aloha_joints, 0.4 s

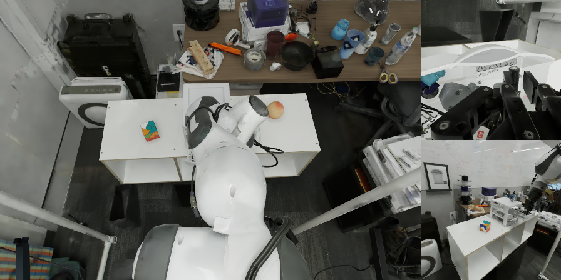R joints -19 9 11 -128 35 127 -36, 518 27 444, -2 50 -87, -7 86 50, 21. Camera 128 -20 1315, 46 0 -89, 0 -100 0
[-0.328, 0.164, 0.189, -2.240, 0.606, 2.225, -0.637, 0.24]

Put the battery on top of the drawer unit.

[-0.313, 0.212, 0.197, -2.210, 0.599, 2.241, -0.606, 0.25]
